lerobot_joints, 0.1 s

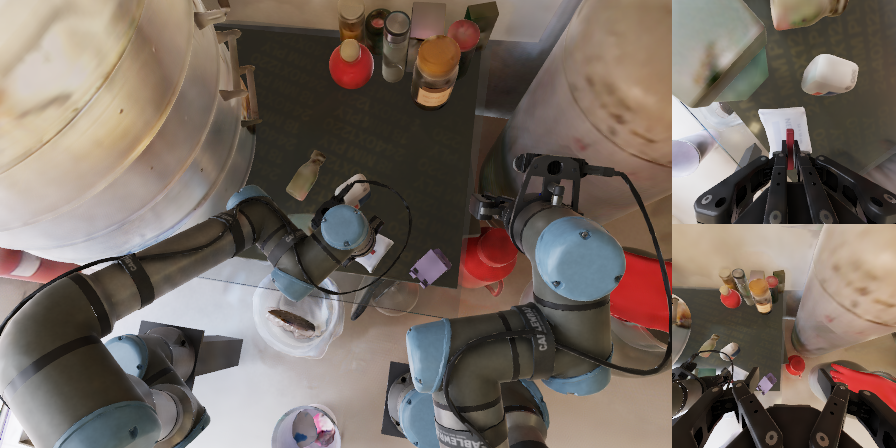R joints -73 -55 -112 -78 82 14, 377 -376 930, 47 -2 -88, 0 -100 3, 88. L joints -129 -103 -115 -45 89 -95, 333 -132 604, 11 -7 -99, 82 -55 13, 11. Camera 139 -179 1681, 21 11 -97, 15 -99 -8
{"right_j1.pos": -73.2, "right_j2.pos": -54.6, "right_j3.pos": -112.2, "right_j4.pos": -77.5, "right_j5.pos": 82.1, "right_j6.pos": 14.1, "right_grip.pos": 100, "left_j1.pos": -128.9, "left_j2.pos": -103.4, "left_j3.pos": -115.3, "left_j4.pos": -44.7, "left_j5.pos": 89.5, "left_j6.pos": -95.3, "left_grip.pos": 13}

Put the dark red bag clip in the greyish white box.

{"right_j1.pos": -73.2, "right_j2.pos": -54.6, "right_j3.pos": -112.2, "right_j4.pos": -77.5, "right_j5.pos": 82.1, "right_j6.pos": 14.1, "right_grip.pos": 100, "left_j1.pos": -130.2, "left_j2.pos": -101.2, "left_j3.pos": -113.4, "left_j4.pos": -50.3, "left_j5.pos": 90.6, "left_j6.pos": -96.1, "left_grip.pos": 0}
